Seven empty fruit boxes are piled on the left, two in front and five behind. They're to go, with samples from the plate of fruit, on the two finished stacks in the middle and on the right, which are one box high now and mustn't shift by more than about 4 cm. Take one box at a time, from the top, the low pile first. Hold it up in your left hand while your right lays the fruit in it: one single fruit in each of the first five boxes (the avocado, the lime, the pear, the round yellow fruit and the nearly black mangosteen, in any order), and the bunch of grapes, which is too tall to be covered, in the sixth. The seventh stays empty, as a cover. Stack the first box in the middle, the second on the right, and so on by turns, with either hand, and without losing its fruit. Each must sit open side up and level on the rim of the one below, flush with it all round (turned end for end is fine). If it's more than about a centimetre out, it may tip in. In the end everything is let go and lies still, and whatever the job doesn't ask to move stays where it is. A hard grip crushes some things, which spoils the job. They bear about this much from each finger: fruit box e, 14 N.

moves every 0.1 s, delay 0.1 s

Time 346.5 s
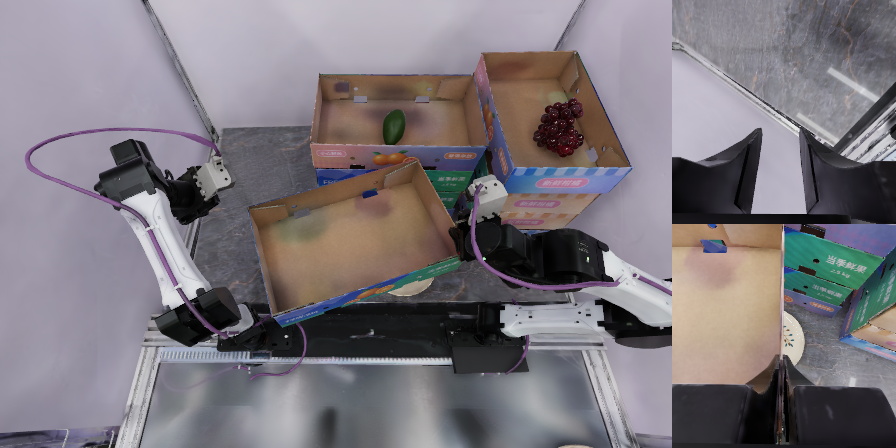C561 R557657335472550582595502532004 L418661356526582551547536419036

R488461495497490500497 L490501509495484491500
R489466495496490500497 L492501507495485492500
R489465495497489500497 L494502505495485492500
R489464495497488500497 L495503504495484491500
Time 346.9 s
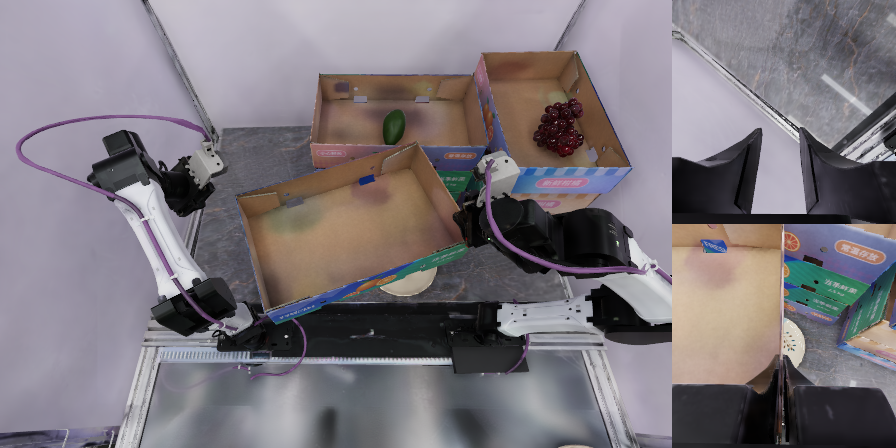C561 R555644336469550581594502534004 L416659359525581553557532424036

R489471494497489500497 L496504502496487493500
R488470496497488500497 L497505502496486492500
R488470496497487499497 L498505501497484492500
R491466503497487500497 L500507499498481491500
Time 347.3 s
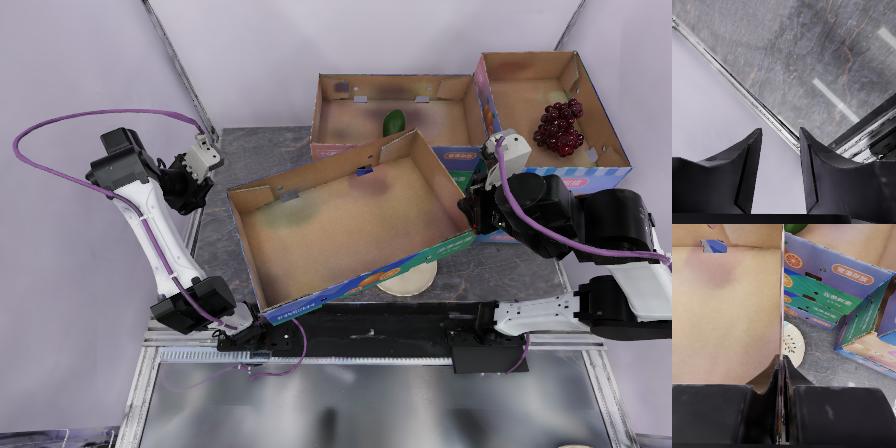C561 R555633337466550580592502538004 L416658359525580554565527429036

R493466507497487501497 L501508497499479490500
R499476515497489500497 L502510494500478490500
R502483519498489500497 L502511493500477490500
R503490522498491500497 L502513495501476489500
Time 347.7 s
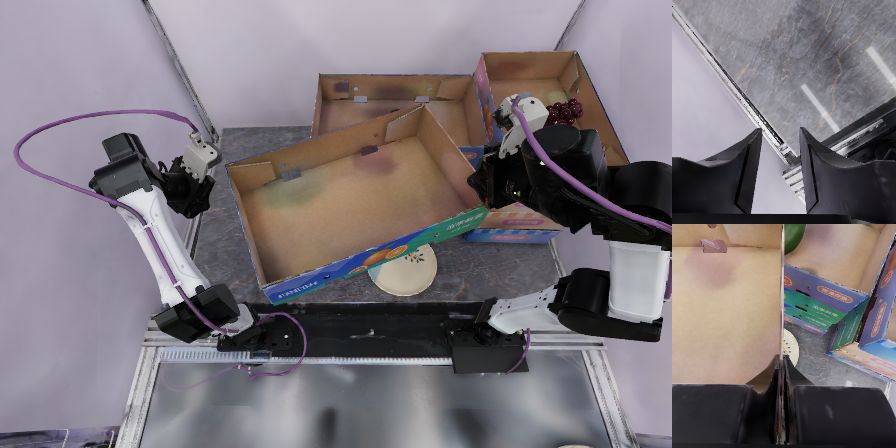C561 R558623343468551580593502536004 L418659357523578558577521440036

R503492523499492501497 L501514497501476489500
R507489521501495504497 L499514499501476489500
R512488521502499505497 L498513501501476489500
R504488514503498505497 L495511503500480492500
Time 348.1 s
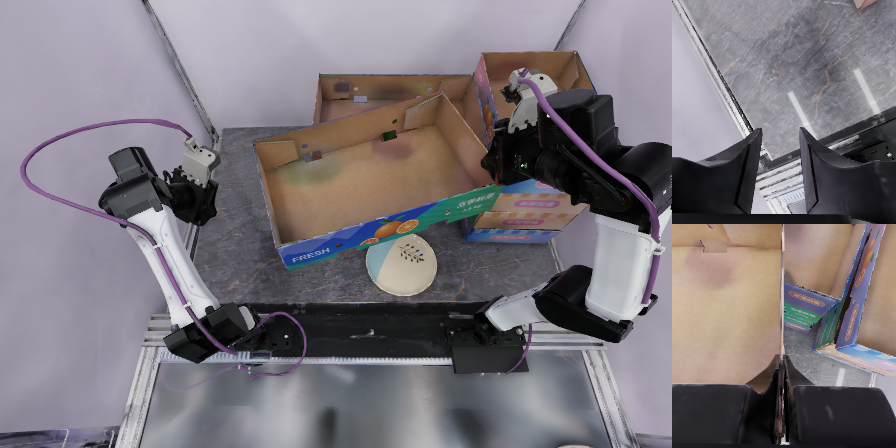C561 R566623352477556580596500528004 L421661353520575563589514456036

R503489516504499505497 L495511504500481492500
R504492520504501504497 L494511505500480492500
R510493525504504504497 L494513505499480492500
R510493529504506504497 L493511505499481493500
